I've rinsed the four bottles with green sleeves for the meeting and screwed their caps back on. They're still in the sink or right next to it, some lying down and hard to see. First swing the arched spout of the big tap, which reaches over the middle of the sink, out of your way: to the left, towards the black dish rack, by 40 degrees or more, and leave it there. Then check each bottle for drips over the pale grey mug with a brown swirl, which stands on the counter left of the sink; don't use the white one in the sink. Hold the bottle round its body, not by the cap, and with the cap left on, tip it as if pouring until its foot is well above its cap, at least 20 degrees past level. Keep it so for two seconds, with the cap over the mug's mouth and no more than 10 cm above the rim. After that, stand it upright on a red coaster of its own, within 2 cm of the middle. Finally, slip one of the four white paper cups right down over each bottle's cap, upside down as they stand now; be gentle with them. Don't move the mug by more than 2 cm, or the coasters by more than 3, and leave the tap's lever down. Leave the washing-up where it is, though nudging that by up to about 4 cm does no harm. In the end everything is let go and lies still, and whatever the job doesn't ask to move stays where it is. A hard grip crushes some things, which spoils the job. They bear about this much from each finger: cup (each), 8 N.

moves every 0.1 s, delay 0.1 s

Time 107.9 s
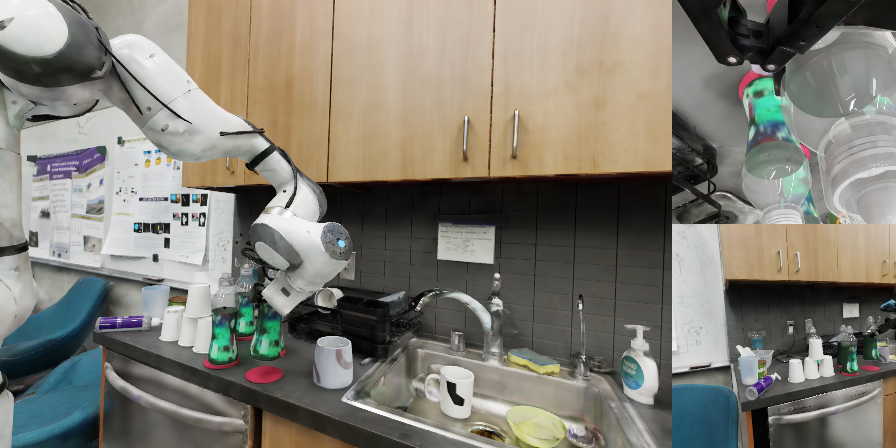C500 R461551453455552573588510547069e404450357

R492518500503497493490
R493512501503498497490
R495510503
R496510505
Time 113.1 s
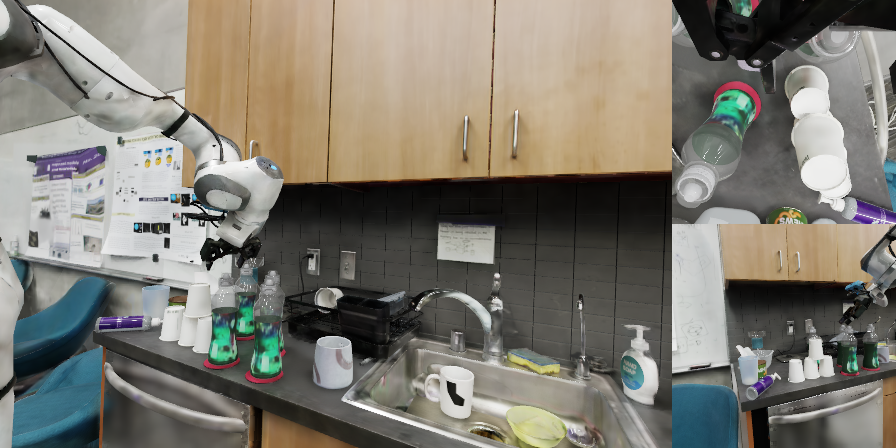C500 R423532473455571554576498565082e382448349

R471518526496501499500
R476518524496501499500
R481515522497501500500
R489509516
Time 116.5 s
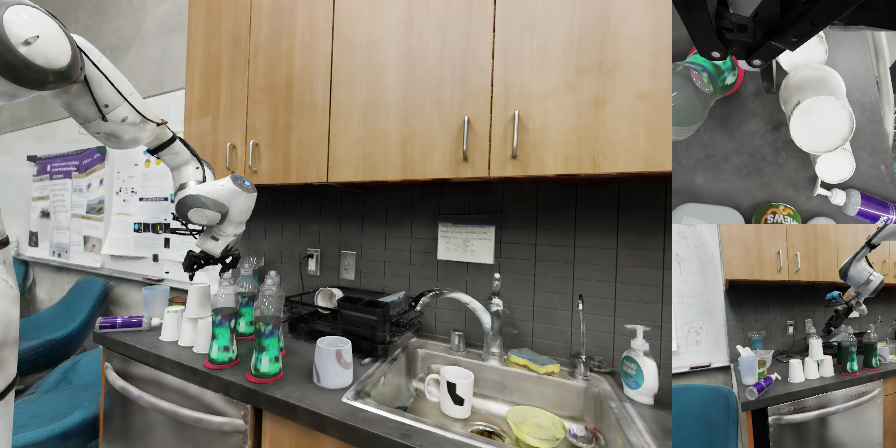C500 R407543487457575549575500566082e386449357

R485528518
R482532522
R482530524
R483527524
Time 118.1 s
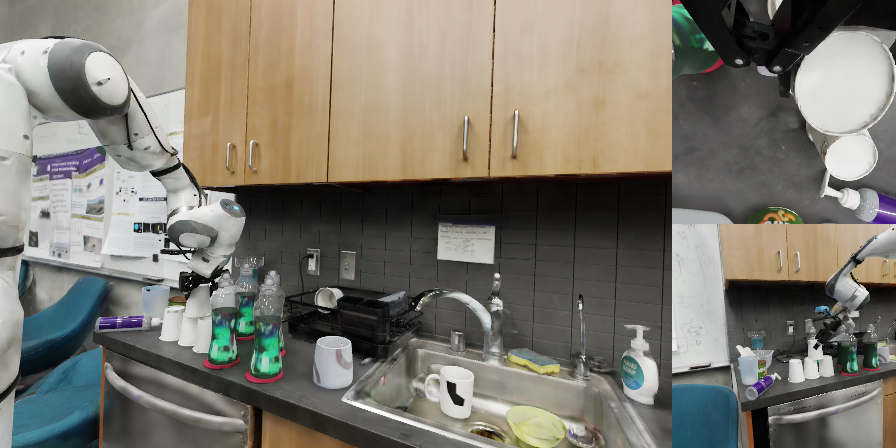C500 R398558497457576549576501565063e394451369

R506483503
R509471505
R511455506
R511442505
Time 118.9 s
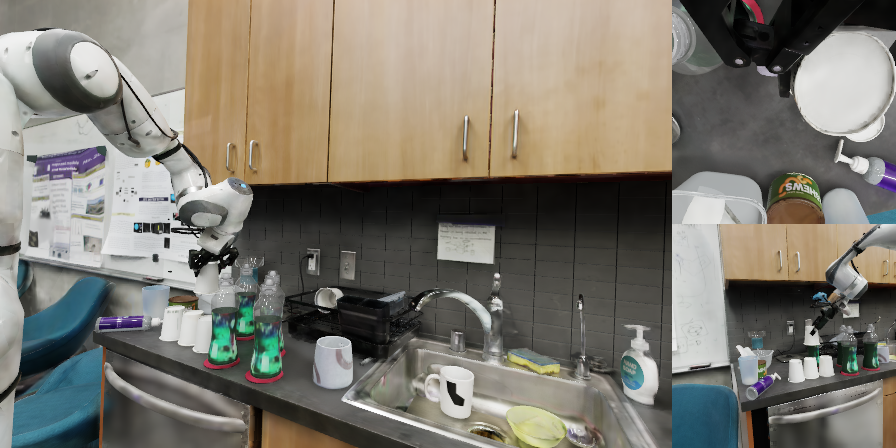C500 R402541503458574552576497565063e393450366

R501499489497499501500
R501499490
R501498492
R501498494
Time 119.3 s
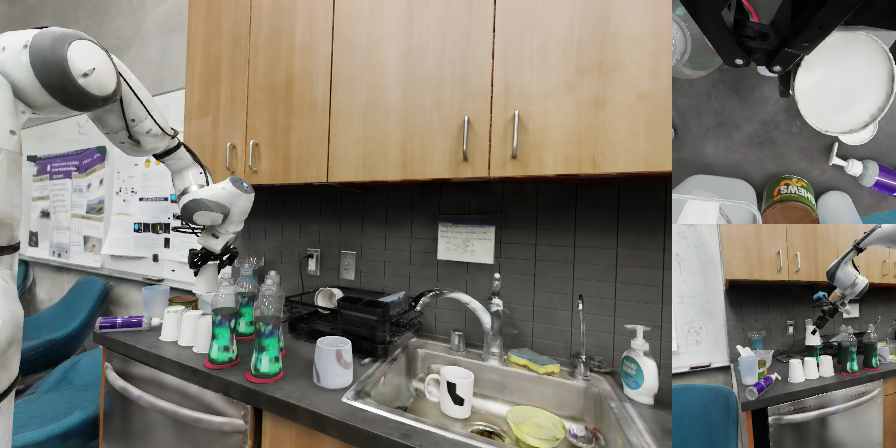C500 R402541502456575550575500566063e393450366

R500499496
R499500497
R499501499
hold
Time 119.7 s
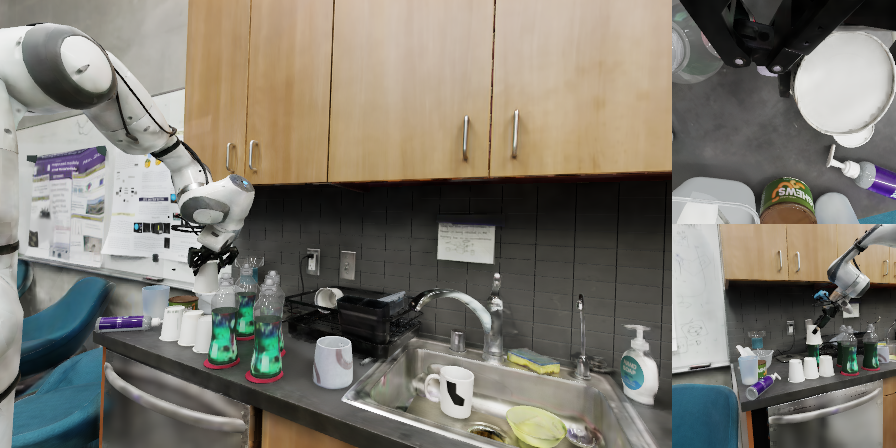C500 R402541501457575550575500566063e392450365

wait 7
R501497503
R503493504
R507482507
R511472510500501500500
R515462512
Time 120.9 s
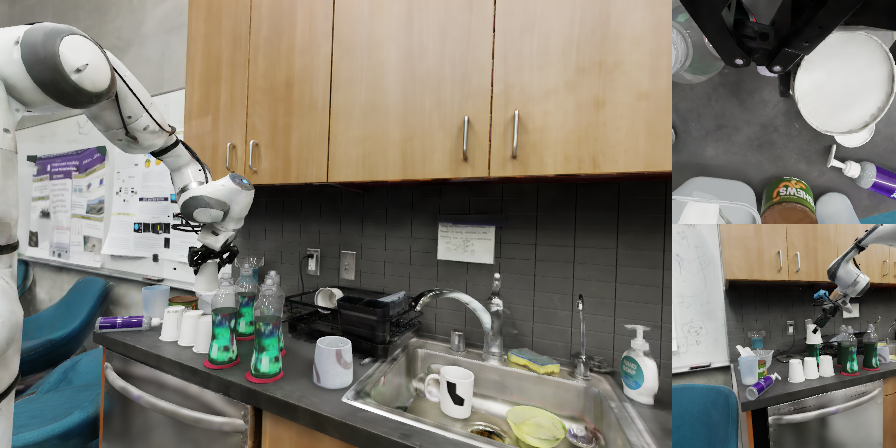C500 R403539501457575550575499566063e392450364

R517456513
R519454513500502501500
R520454514
R523458515500502501500
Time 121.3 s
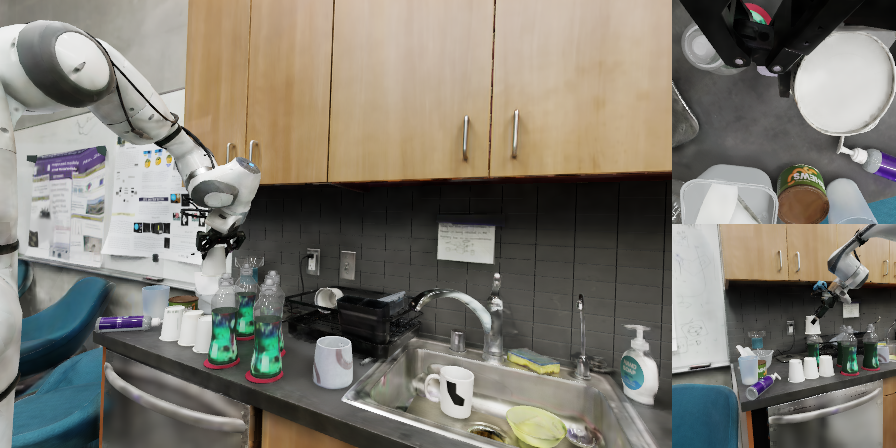C500 R407527505459575551577499564063e392450364

R526461517501502501500
R531467521
R535473524500501501500
R537482529499501502500
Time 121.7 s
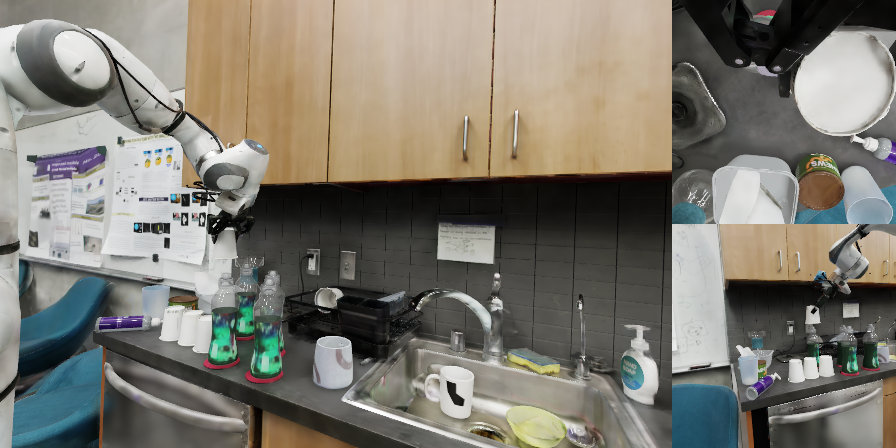C500 R414515508461575553578497562063e394450365

R538489533498501503500
R534500531498500503500
R529509528498500503500
R520515521498500503500
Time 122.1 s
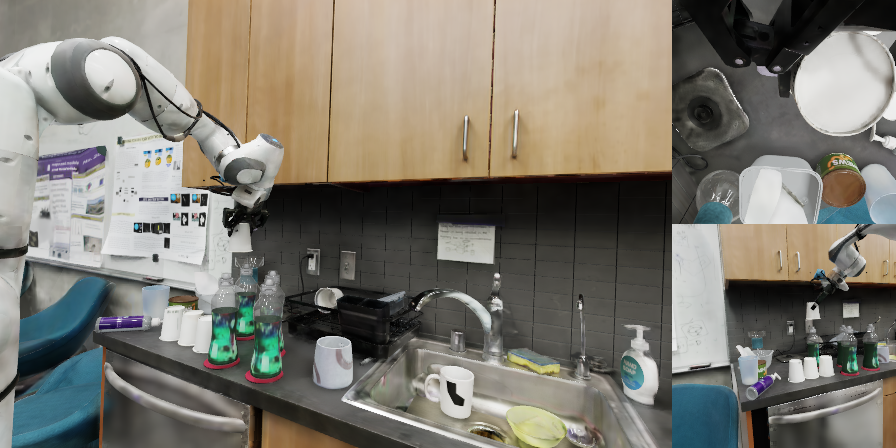C500 R424511514462576553580497561063e400452370

R512518515
R507518510
R504517507
R503517507
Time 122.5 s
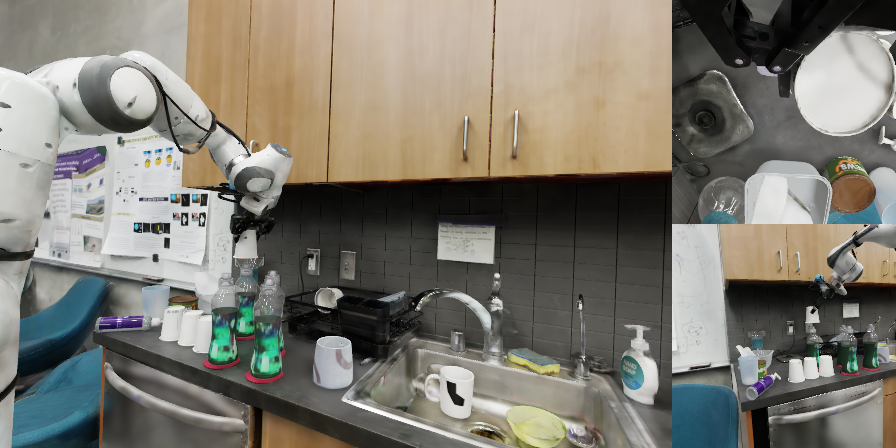C500 R427517517460576552580501560063e405454374

R503518506
R503520506
R503522506
R502523507
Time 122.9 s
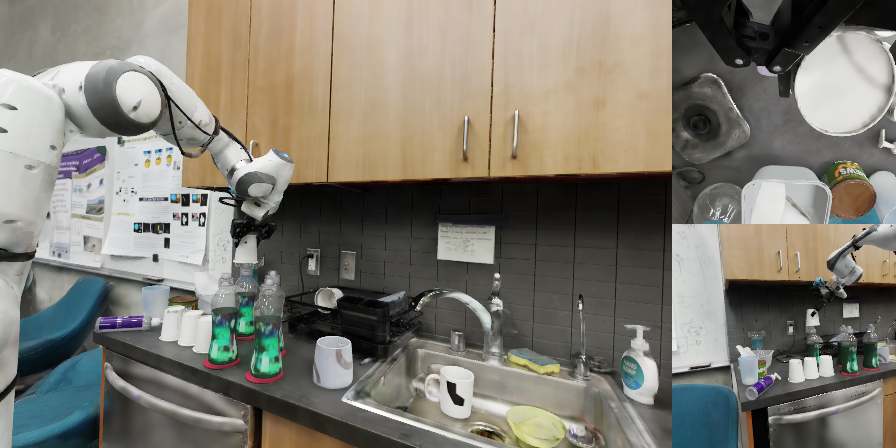C500 R428521517459576551580503560063e406455376

R502523507503499499500
R501522507503499499500
R501522507503499499500
R501521507503500499500
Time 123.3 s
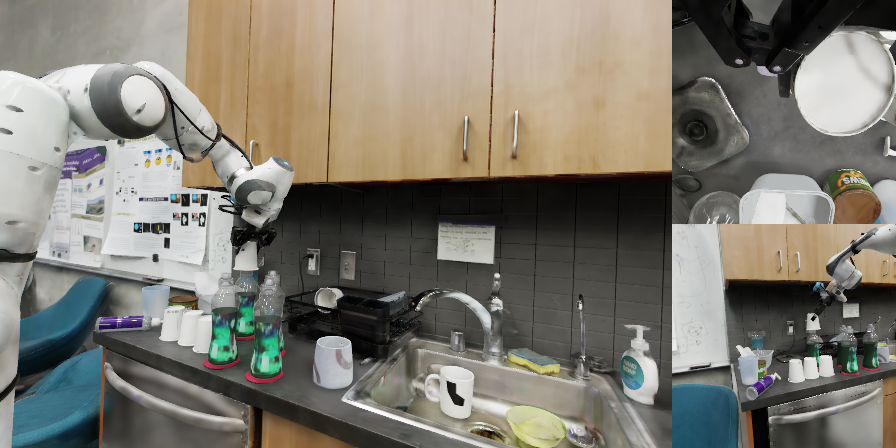C500 R428526517460577550579502561063e407456377

R501520507503500500500
R500516507503500500500
R500514506503500500500
R500513506504500500500
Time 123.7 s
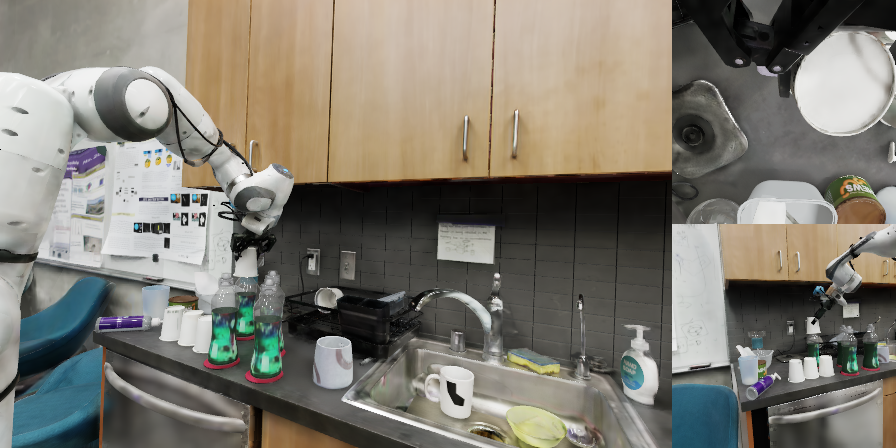C500 R428531517460577549579502561063e407456378

R500513505504500500500
R500512505503500500500
R500512505503500499500
R500512505503500499500
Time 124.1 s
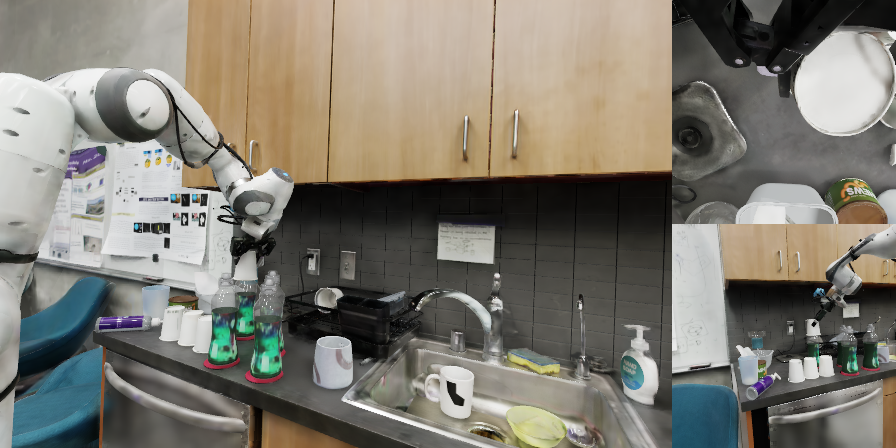C500 R428534517460577550579502561063e408456378

R500511505503500500500
R500509506503500500500
R501507506503500500500
R501505507503500500500
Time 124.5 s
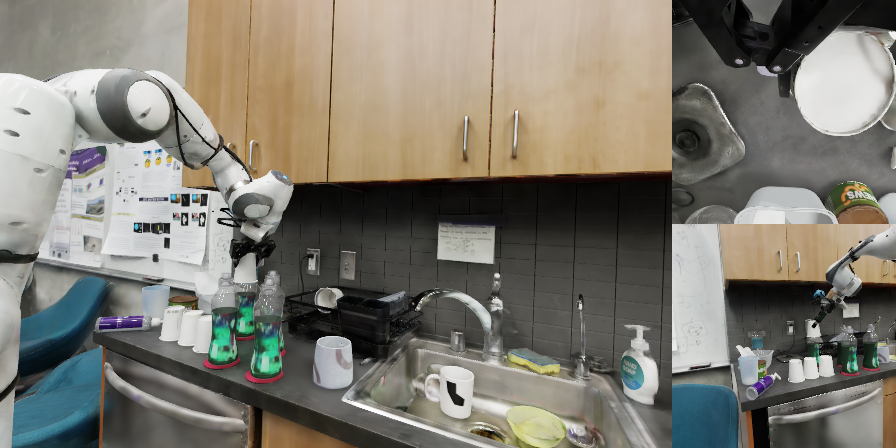C500 R428535516460577550579502561063e408457378

R501504506503500500500
R501504506503500500500
R501504506503500500500
R500504506
R500504504
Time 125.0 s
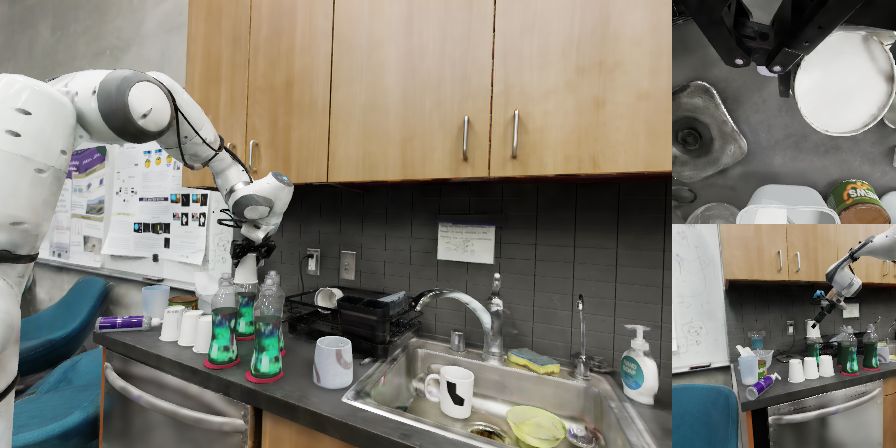C500 R428536517460576551579501561063e408457378

R500502502
hold
hold
hold
